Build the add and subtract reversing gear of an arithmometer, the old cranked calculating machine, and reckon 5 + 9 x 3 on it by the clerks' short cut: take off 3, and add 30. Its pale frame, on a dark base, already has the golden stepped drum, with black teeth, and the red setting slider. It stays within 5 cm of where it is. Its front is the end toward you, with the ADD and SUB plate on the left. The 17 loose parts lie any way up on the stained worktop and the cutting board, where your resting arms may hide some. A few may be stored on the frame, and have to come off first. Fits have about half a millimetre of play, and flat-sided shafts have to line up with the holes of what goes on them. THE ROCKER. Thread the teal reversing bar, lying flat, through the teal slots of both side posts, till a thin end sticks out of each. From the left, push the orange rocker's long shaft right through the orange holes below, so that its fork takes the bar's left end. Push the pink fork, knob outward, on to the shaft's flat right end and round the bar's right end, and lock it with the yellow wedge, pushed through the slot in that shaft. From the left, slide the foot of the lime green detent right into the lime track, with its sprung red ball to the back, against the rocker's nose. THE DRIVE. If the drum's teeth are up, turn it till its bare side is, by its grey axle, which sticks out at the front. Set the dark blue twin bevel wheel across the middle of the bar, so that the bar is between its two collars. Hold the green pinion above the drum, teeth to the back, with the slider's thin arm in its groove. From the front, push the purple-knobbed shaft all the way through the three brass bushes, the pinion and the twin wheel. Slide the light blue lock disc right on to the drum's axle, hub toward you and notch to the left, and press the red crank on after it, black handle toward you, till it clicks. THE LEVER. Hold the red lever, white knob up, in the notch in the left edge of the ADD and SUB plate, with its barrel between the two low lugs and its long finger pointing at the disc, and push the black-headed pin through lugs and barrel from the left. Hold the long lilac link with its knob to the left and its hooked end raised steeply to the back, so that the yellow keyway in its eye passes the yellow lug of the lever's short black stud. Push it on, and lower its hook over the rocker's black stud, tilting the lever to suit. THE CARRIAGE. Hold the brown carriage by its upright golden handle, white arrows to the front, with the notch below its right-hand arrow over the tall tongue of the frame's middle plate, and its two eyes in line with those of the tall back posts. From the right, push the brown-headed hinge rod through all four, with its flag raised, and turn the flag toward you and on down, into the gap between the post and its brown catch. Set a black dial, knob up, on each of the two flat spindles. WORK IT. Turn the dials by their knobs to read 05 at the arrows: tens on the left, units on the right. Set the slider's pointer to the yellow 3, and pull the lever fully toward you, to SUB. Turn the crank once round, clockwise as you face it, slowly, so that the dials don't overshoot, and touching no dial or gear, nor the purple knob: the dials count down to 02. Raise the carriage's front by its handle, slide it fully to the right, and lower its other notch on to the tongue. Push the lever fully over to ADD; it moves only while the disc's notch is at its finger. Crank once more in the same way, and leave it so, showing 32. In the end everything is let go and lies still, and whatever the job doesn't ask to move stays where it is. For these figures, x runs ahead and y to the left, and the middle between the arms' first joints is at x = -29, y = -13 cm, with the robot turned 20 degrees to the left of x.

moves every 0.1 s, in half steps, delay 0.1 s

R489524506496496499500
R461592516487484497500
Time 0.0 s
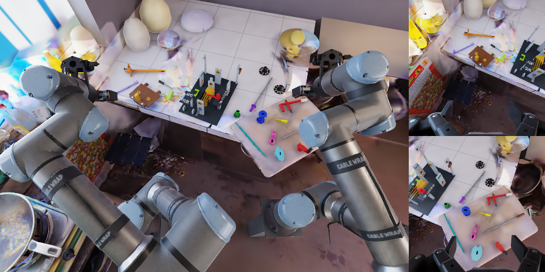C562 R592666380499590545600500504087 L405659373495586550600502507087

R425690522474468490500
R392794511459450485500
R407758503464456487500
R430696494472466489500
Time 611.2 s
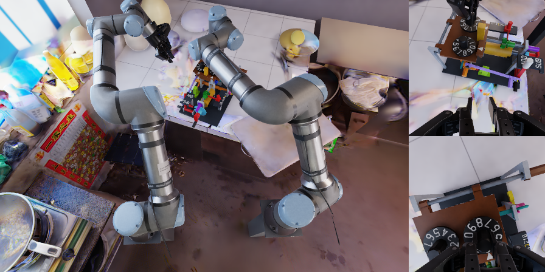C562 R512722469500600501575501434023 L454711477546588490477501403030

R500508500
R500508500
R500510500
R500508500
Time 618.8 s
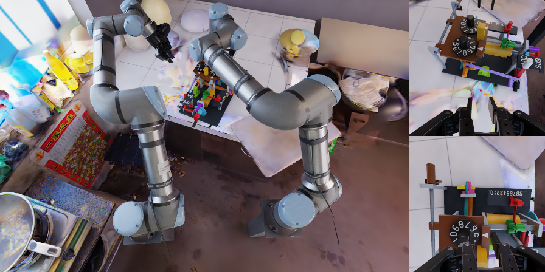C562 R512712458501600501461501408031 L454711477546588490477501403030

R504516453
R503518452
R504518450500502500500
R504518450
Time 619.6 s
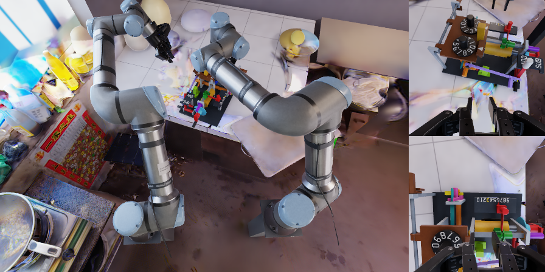C562 R513715447500600500460500409031 L454711477546588490477501403030

R503530460500502500500
R502530462
R503528463
R502526464
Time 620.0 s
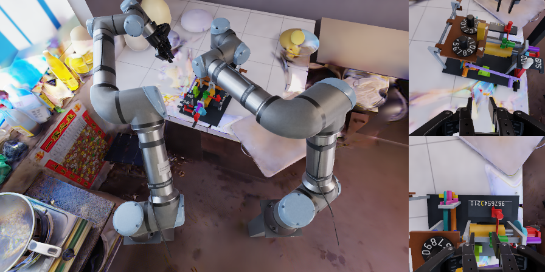C562 R513718443500600501459500409031 L454711477546588490477501403030

R502524467
R501522472
R501520474
R501520477
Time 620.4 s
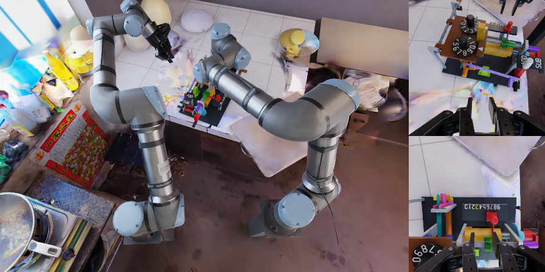C562 R514721439500600501459501409031 L454711477546588490477501403030

R502518480499502499500
R502518480
R502516483
R500516484
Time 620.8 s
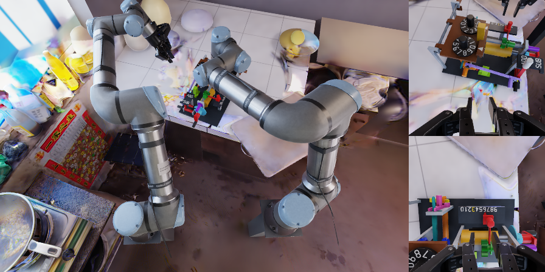C562 R514723437500600500458500409031 L454711477546588490477501403030

R502514486
R501514487
R501512487
R502512489
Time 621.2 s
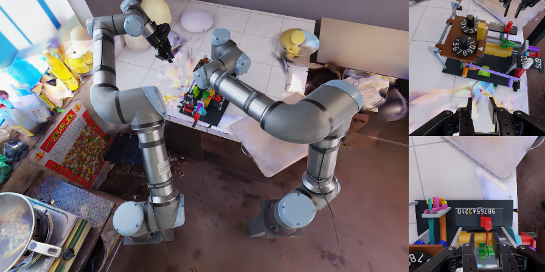C562 R514724435500600500458500409031 L454711477546588490477501403030

R501510490
R501510490
R501510490
R501508490
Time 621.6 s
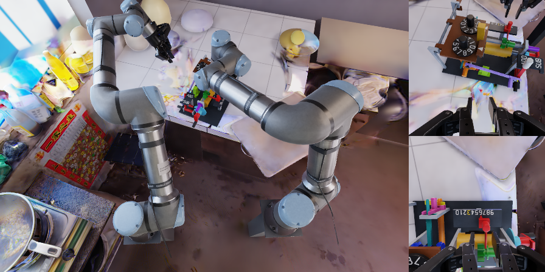C562 R514725434500600500458500409031 L454711477546588490477501403030

R501508490
R501508493
R501508493
R501510493
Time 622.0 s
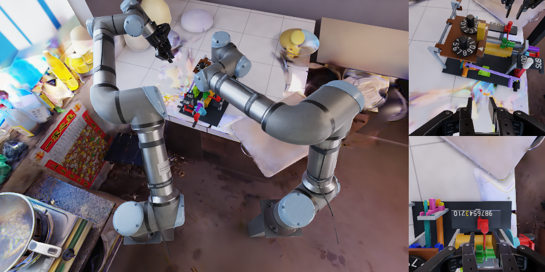C562 R514725433500600500458500409031 L454711477546588490477501403030

R501510493
R502510491
R501508493
R501506493
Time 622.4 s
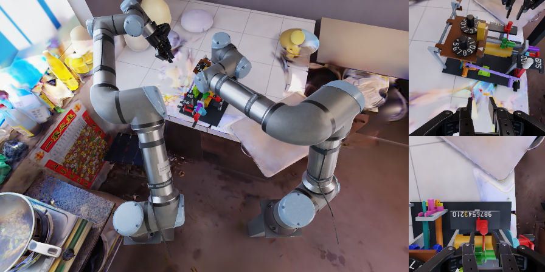C562 R514726433500600500458500409031 L454711477546588490477501403030

R500506494
R501504496
R500504497
R501504499
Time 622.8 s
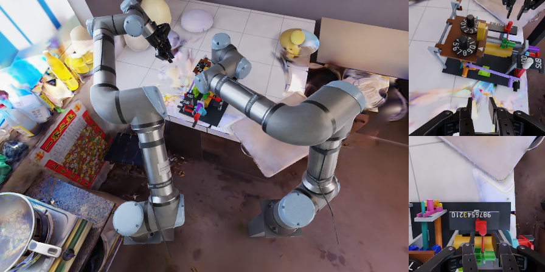C562 R514726432500600500458500409031 L454711477546588490477501403030

R501504499
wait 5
R499508501500500503500
R499516501
R499522501
R500526500
R500526500
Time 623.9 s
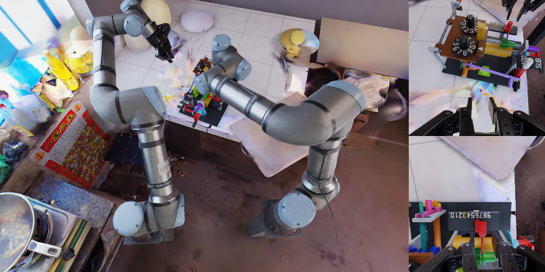C562 R514728432500600500458500409031 L454711477546588490477501403030

R500524500
R500524500
R500518500
R500518500
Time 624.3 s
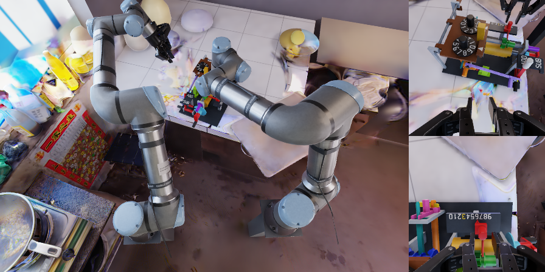C562 R514731432499600500458500409031 L454711477546588490477501403030

R500516500
R500516500
R500514500
R500514500
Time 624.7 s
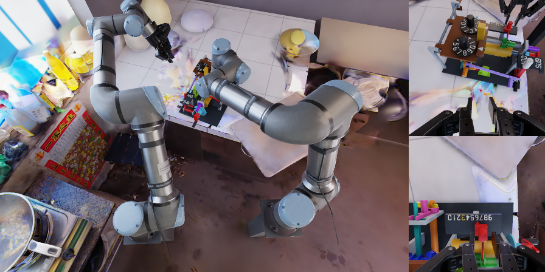C562 R514732432499600500458500409031 L454711477546588490477501403030

R500512500
R500512500
R500510500
R500510500
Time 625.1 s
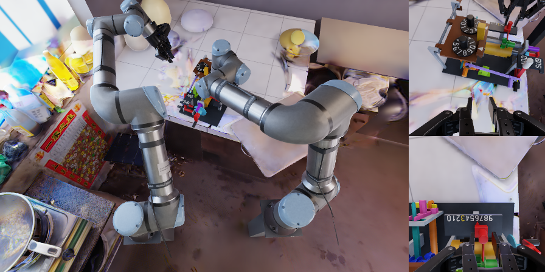C562 R514734432499600500458500409031 L454711477546588490477501403030

R500510500
R500510500
R500510500
R500510500
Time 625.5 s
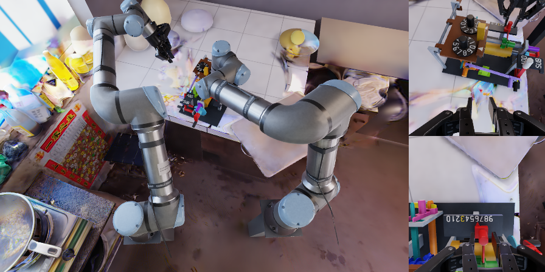C562 R514735432499600500458500409031 L454711477546588490477501403030

R501510499
R501510499
R501512499
R500510500
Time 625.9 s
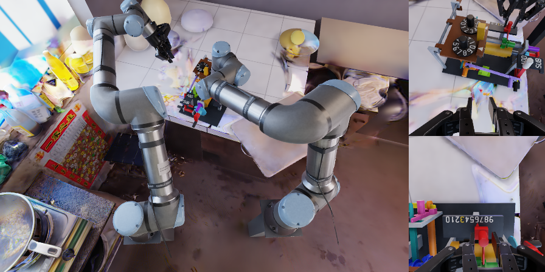C562 R514735432499600500458500409031 L454711477546588490477501403030

R500508500
R500506500
R500504500500502500468
R500502500500502500468
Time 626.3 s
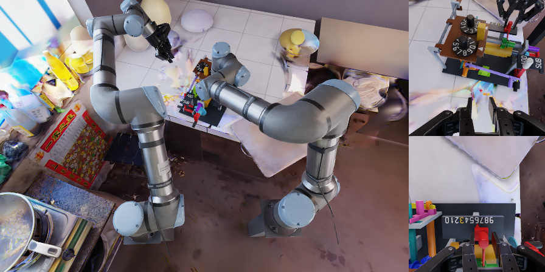C562 R514736432499600500458500409031 L454711477546588490477501403030

R500502500500502500468
hold
R500500500500500500478
R500500500500500500483
